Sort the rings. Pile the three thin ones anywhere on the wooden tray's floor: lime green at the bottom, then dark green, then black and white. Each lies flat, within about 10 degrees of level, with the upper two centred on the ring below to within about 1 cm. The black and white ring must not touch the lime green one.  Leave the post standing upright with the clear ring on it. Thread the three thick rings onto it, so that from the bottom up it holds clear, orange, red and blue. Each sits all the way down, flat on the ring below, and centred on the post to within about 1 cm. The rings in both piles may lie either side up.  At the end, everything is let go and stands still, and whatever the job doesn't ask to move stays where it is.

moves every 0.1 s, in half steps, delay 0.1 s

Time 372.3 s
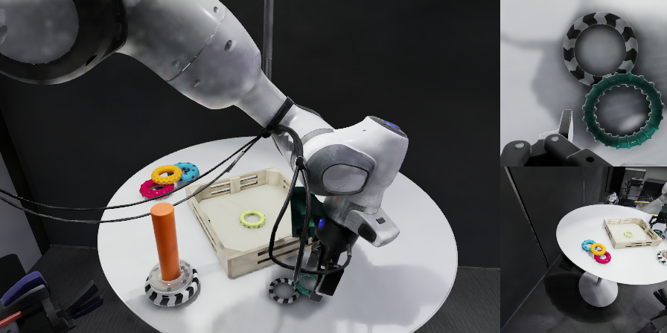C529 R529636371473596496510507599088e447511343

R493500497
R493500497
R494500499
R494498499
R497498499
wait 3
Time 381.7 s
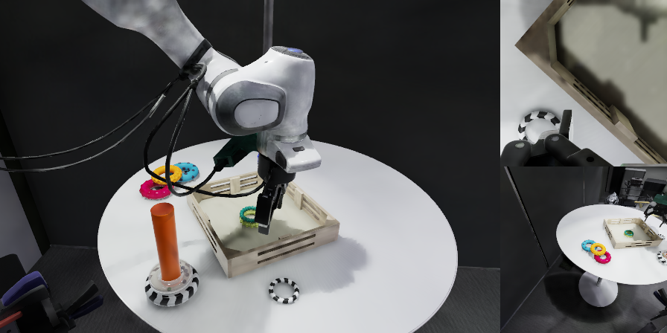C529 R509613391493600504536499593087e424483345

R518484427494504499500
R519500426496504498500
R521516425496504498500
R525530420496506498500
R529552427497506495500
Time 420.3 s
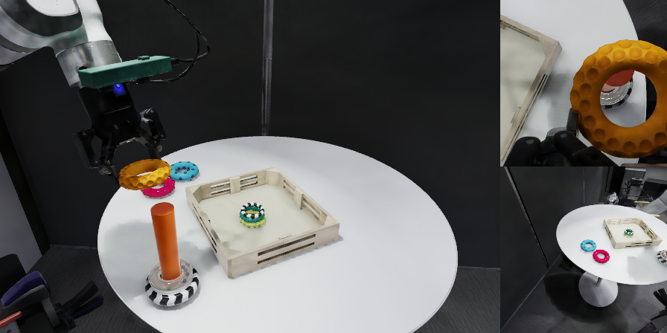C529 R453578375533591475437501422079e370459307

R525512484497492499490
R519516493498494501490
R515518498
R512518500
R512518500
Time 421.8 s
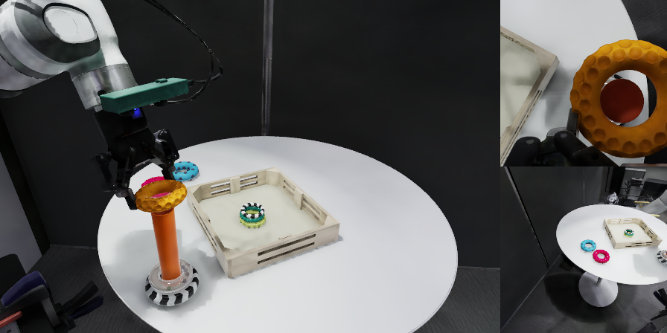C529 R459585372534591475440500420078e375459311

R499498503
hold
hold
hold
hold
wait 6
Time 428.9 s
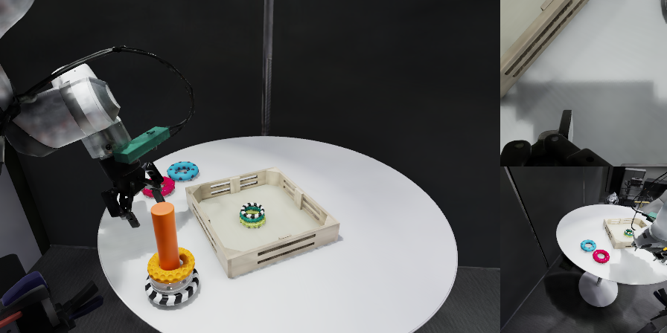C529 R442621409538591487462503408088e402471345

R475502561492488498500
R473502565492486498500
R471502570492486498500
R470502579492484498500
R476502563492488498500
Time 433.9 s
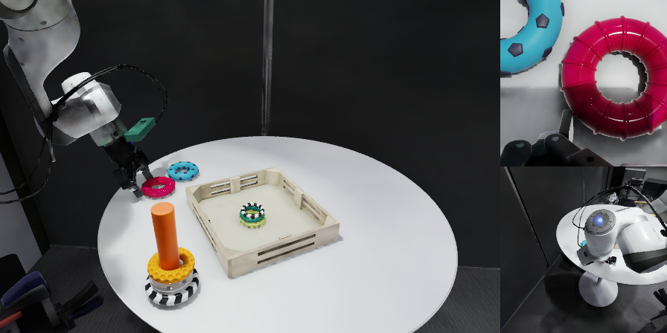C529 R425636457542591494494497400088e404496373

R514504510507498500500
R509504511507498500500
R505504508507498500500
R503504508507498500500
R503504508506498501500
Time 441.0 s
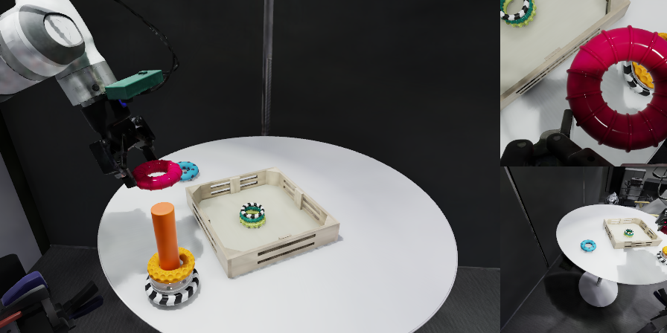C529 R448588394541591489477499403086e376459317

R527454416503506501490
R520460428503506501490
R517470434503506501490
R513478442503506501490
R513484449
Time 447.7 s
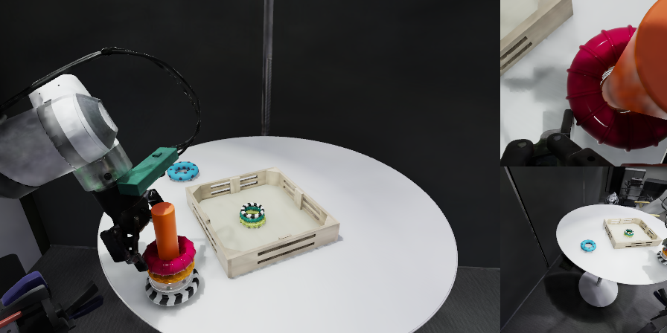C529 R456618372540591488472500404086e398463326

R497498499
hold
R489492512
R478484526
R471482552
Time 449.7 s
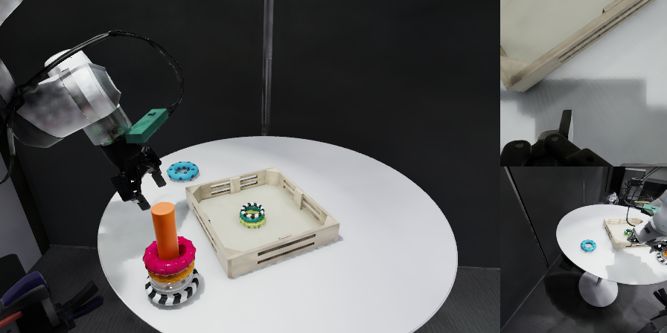C529 R445615416542591497484504401088e403470341

R491526586489494502500
R491524568489496502500
R489528571489494502500
R487528577489494502500
R488528586489492502500
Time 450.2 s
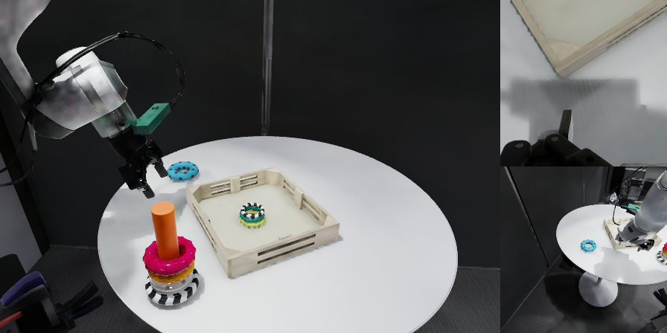C529 R443615429542591499487504401088e407474347

R491528568489494502500
R489530571489494502500
R488532574489494502500
R487532587489494502500
R488530567489494502500
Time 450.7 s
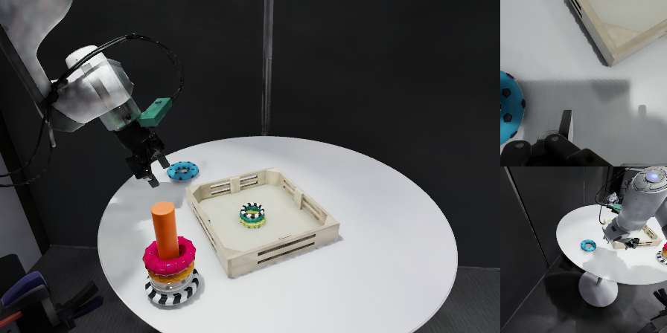C529 R442617445542591501492505400088e410481355

R487534570489494502500
R485536573489494502500
R486536582489494502500
R484538591488492503500
R484540593488492503500
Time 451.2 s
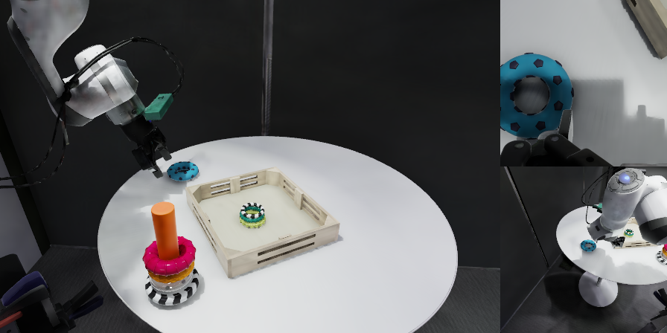C529 R440619460542591503496505400088e412488362

R484540579488494503500
R485544569488494503500
R487544558489494502500
R489542550489496502500
R489536535489496502500
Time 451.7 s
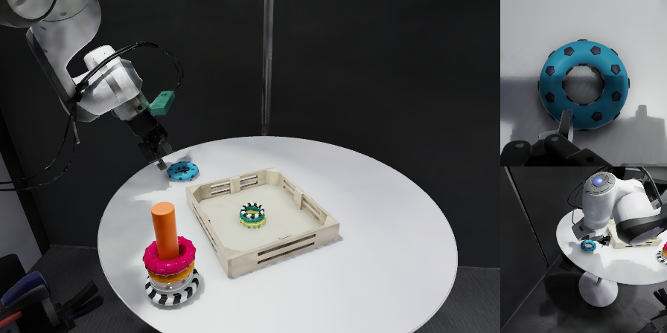C529 R439621473541591505500505400088e412497370

R489534528488498500500
R490534521488498500500
R489532516488498500500
R488532515488498500500
R489532512488498500500
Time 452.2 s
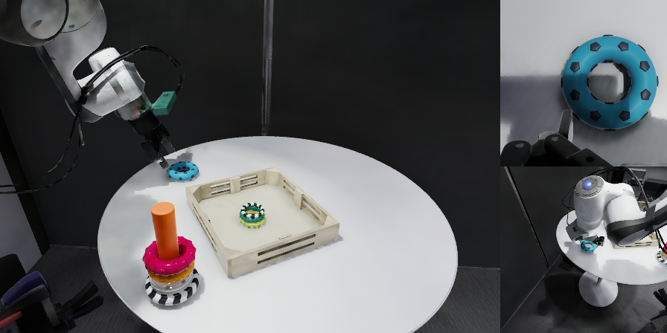C529 R438623478541591505501505400088e412502373

R489534509488500500500
R490536506488500500500
R489536502487500501500
R492532498488498500500
R492528495488498500500
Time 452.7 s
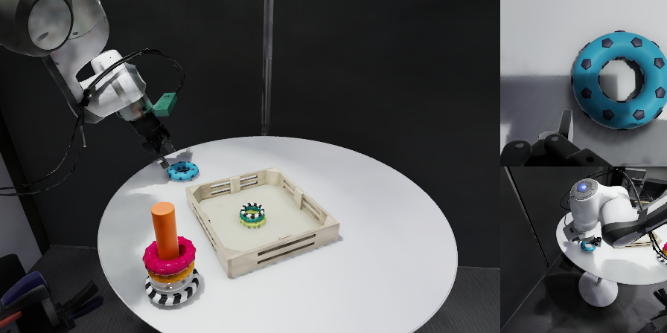C529 R438625481541591505501505400088e412505375

R491524494488498500500
R491522494488498500500
R490522492488498500500
R491520494490498499500
R495514496494500499500
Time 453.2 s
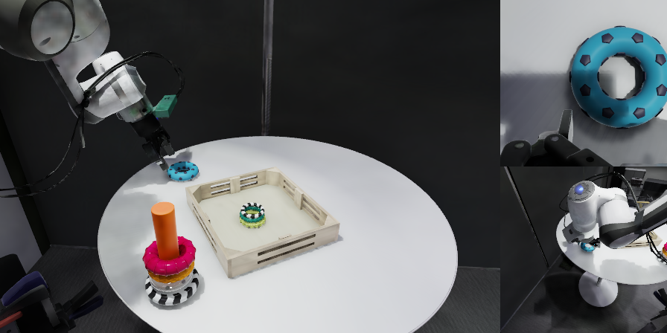C529 R437627480540592502501501400088e412507376

R500508500
R504500500
R506496498
R503496498
hold
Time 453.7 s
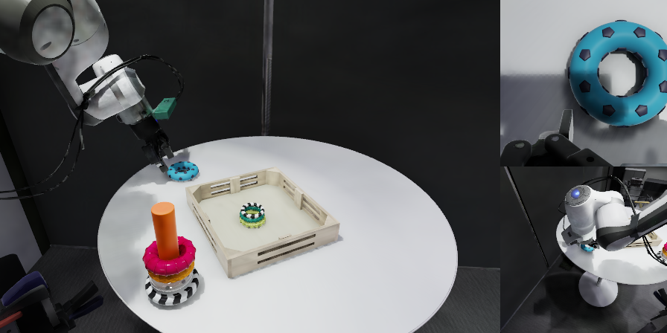C529 R437629481541591501501500400087e410509377

R498498497
R498498497
R498498497
R498498497
R498498497
R498498497
R500512496
R501524497
R501534497
R502540499
R501534502
R503530508
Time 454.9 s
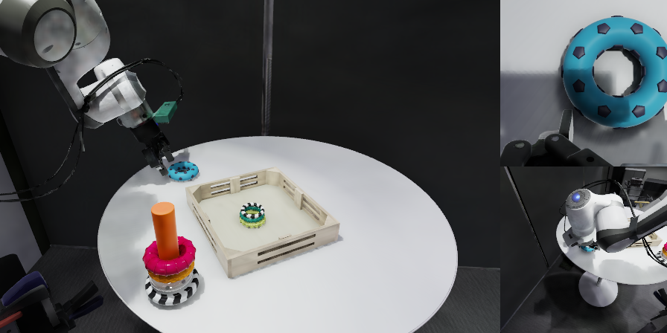C529 R437632479540592499501498400087e411510378

R503526512
R508522516
R514518517
R515516519506498498500
R517514520506498498500
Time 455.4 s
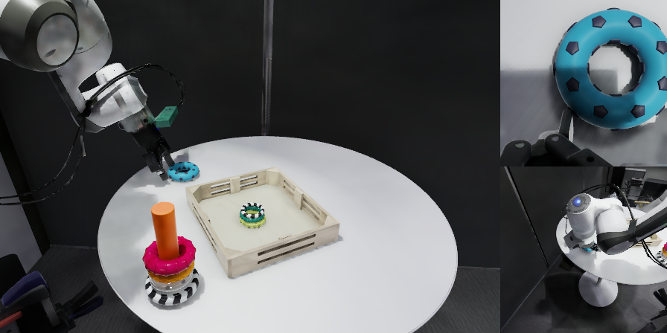C529 R438634478540592498500497400088e411511378

R517512520506498498500
R517512520506498498500
R513512520506498498500
R510512520507496500500
R508512521506496501500
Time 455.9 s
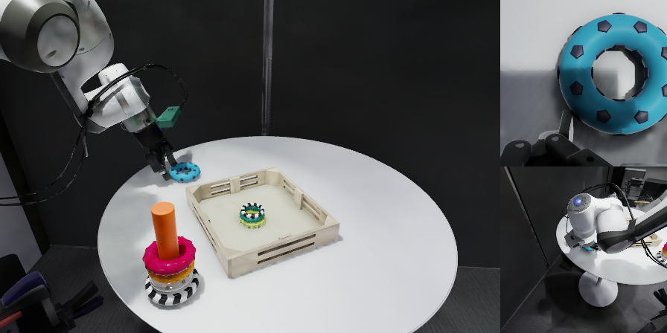C529 R439634478540591498500497400088e412512378

R507512519506496501500
R507512519504496500500
R505512516
R505508511
R503504508
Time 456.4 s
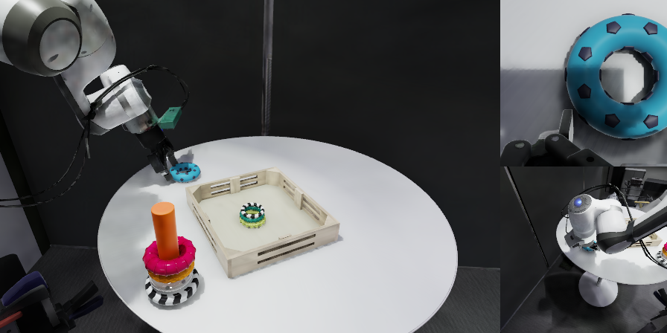C529 R440636479540592499501499400088e412513378

R500500504
R499496503
hold
hold
hold
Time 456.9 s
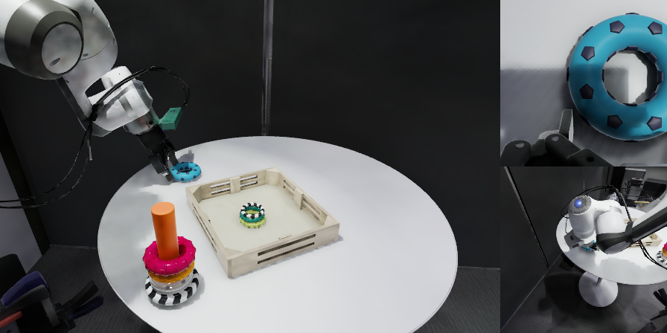C529 R441636480540591500501500400088e412514379

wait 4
R502498496
R506498494
R511498491
R515498490
R516498492
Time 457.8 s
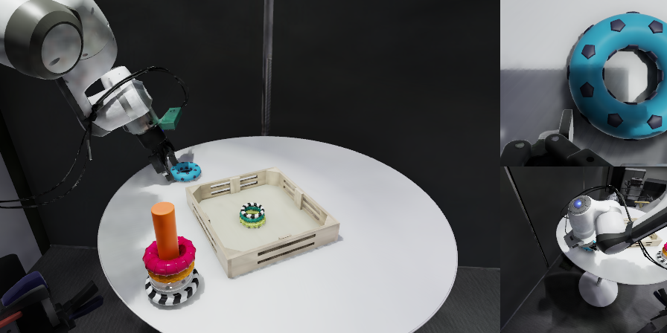C529 R441636480541591500501500400088e412514379

R512496492
R508496495
R507496496
R505496497
R505496497
R504496495
R502496496
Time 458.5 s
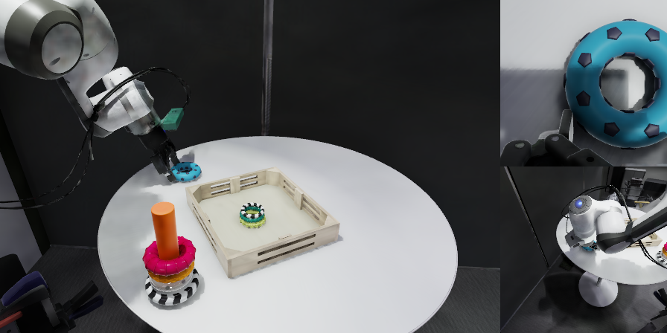C529 R442636480541591500501499400088e412514379

R501496497
R499496498
R496498498
R495500496
R495500496
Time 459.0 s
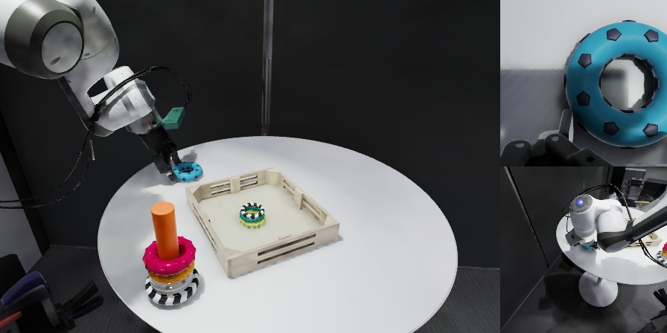C529 R443636480541591500501500400088e413514378

R495500496
R497500495
R498500497
hold
hold
hold
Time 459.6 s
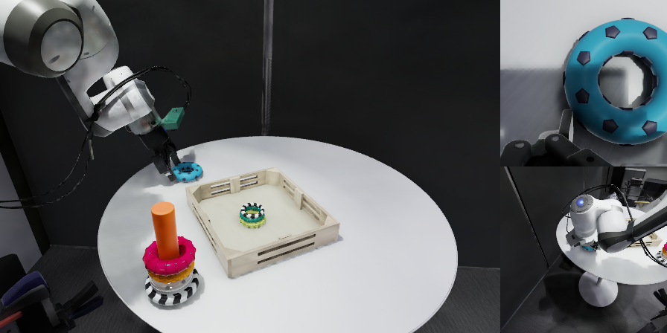C529 R443636479541591500502499400088e413513378

hold
R502502499
R504504500
R504504500
R503504501
R501504502
R501504502
R501504502
R501504502
R501504502
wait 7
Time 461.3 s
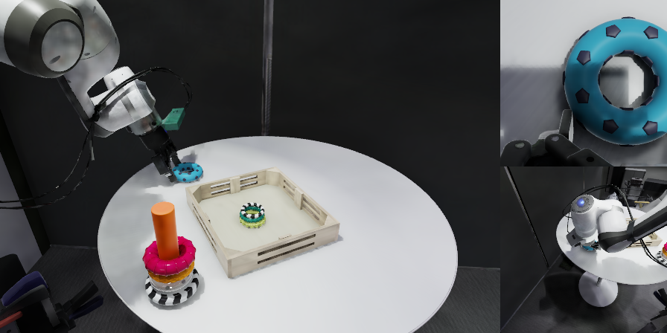C529 R443636479540591500501499400088e413513378

hold
hold
hold
R502498503502500499487
R502498503502500499487
R501498502500502500490
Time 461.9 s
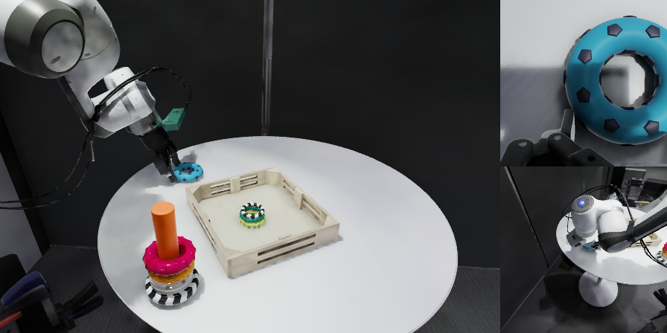C529 R443636479541591500502500400085e413513378

R500494500500502500490
R500494500500502500490
R500494500
R500494500
R500494500
R500494500
R500476493
R500458486
R502436463500506500490
R501418438498508501490
R499406401497514502490
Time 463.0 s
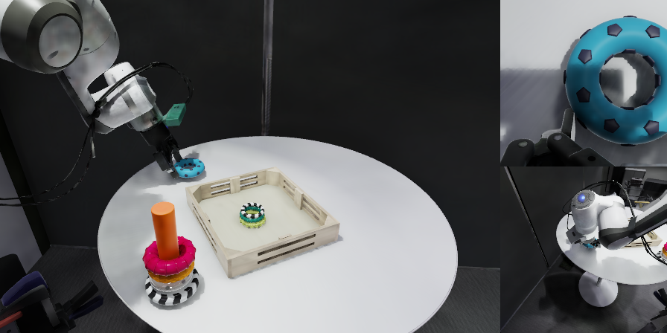C529 R445630479541591501500501400085e413508375

R498400373497516502490
R499400349497518502490
R494426376496514500490
R493428369497514499490
R489440379498514501490
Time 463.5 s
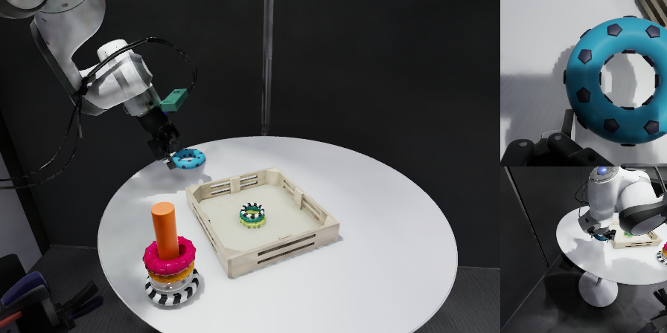C529 R448616464541591497492501400085e413492365

R489442379499514503490
R490442381499512503490
R490454407500510500490
R491456408500510500490
R490456407500510500490
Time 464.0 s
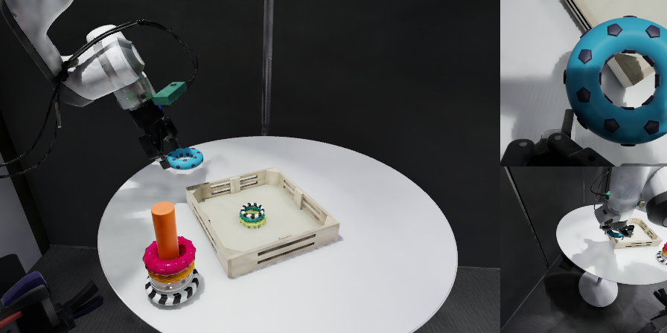C529 R449607446541591494484500401085e409479353

R490452399501512502490
R491460415501508502490
R493456412500508500490
R493456407500508500490
R495452399498510501490
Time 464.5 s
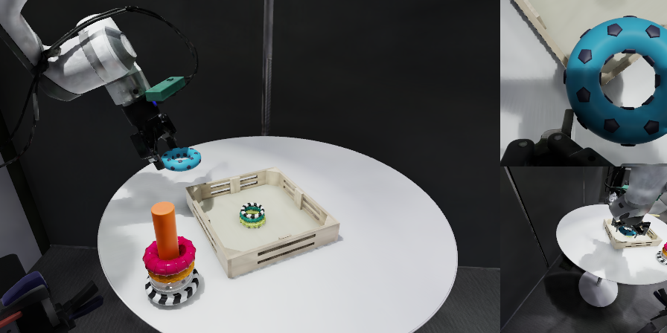C529 R450600433540591491477500403085e403471344

R495460418498506501490
R496458415500506500490
R495458411500506500490
R496456401500508500490
R495462418
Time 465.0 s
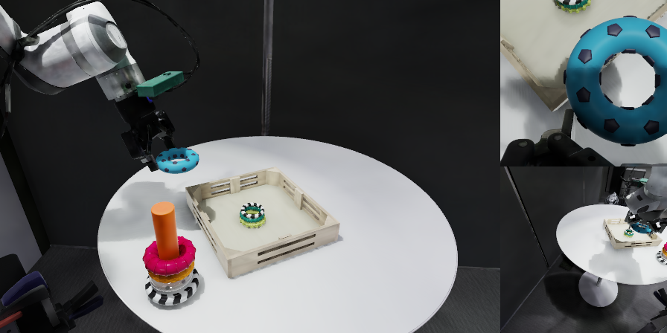C529 R451594421539591489471500404085e396466336

R496460415500504500490
R495460411500506500490
R499458401500508500490
R501466419
R503464415502504499490
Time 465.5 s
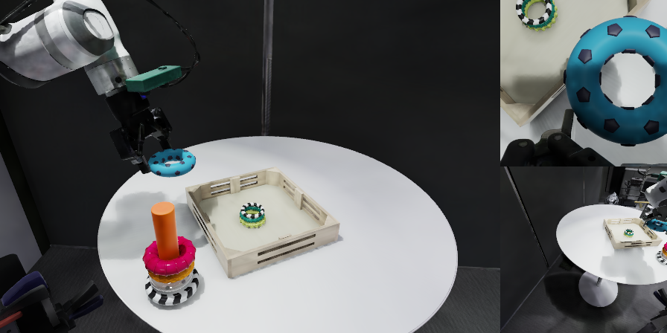C529 R452587406538591486465500406085e385461326

R501466409500506500490
R504464398500508500490
R502470421
R501472416502506499490
R501474412500506500490
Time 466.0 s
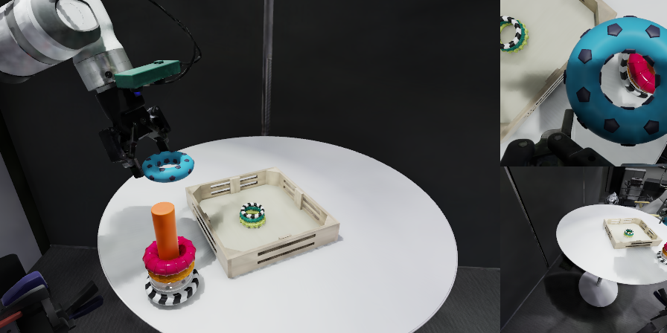C529 R453583394537591484461500408085e376460319

R500478415
R501484416500506500490
R498490423
R496494431500504500490
R496498446
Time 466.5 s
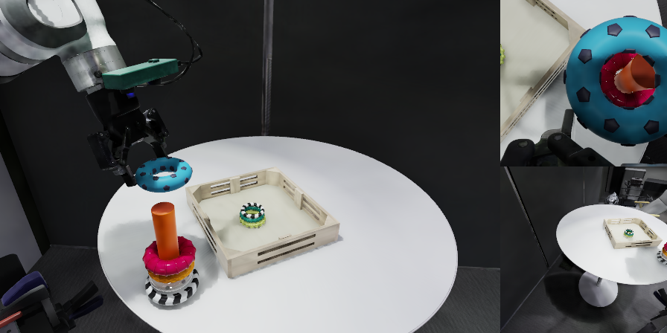C529 R455580380537591482456500410085e368460312

R496504457
R497510466
R498512471
R500514474501500502490
R499512477
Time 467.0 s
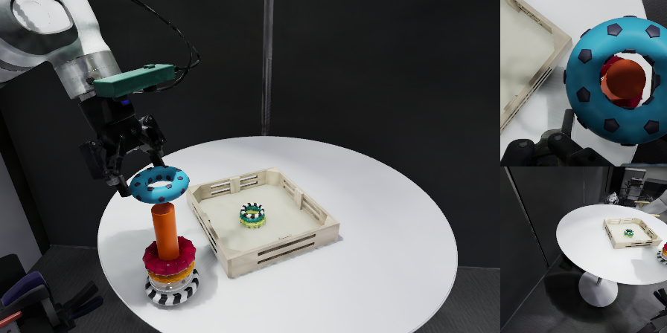C529 R454581375537591481455500411085e365460310

R502512480
R502516485
R501514487
R502510489
R504506491
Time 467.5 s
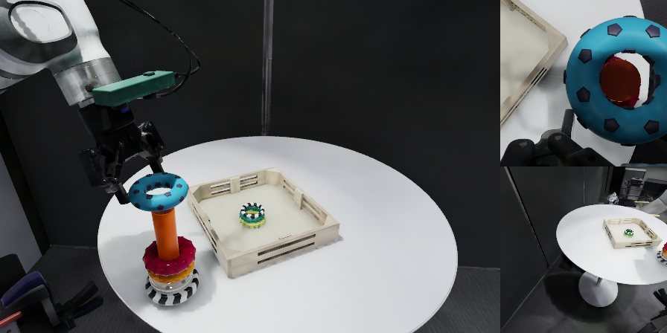C529 R454583374536592482455500411085e365460310

R504504491
R505504492
R505504492
R503504493
R501502494
hold
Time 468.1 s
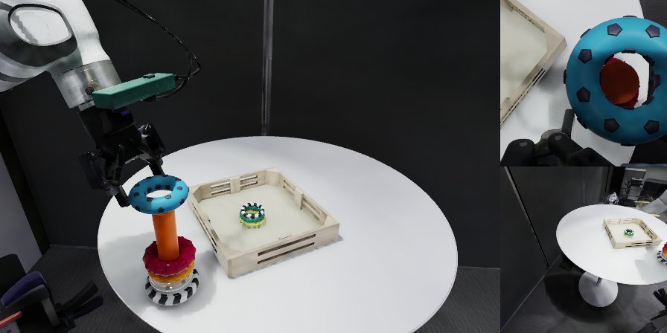C529 R454584373536591482455500411085e365460310

hold
hold
hold
R504502502
R506506506
R506514506
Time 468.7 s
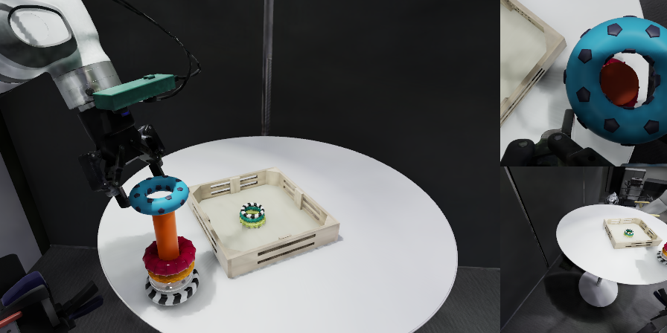C529 R455584373536591482456500410085e365460310

R503522505
R500530504
R499536506
R497542507
R495546508
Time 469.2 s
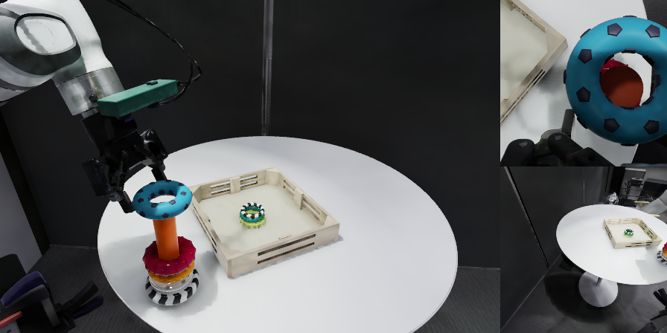C529 R456587372537591482457500410085e368460312

R495552508
R494558509
R494568509
R495574510
R495562510502506503490
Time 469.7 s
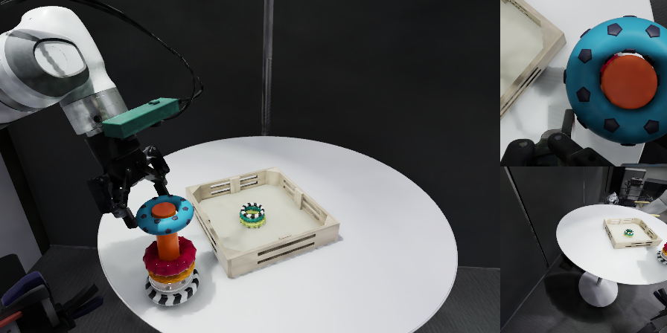C529 R456597372538591482458500409085e375459316

R495556510502506503490
R496548512
R499542513
R498532515
R501528516
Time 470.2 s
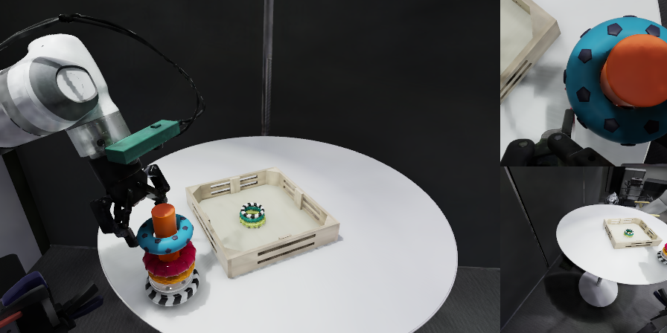C529 R455605371536591482457500410085e383460321

R501526516
R501526516
R500526514
R500524514
R500524514
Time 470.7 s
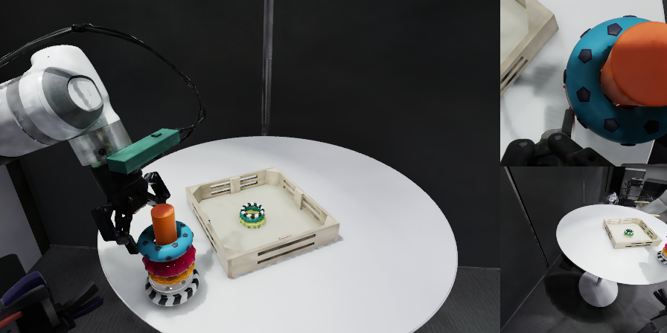C529 R455608371536591482457500410085e386460322

R501518516
R501514516
R502508515
R502506515
R502506515
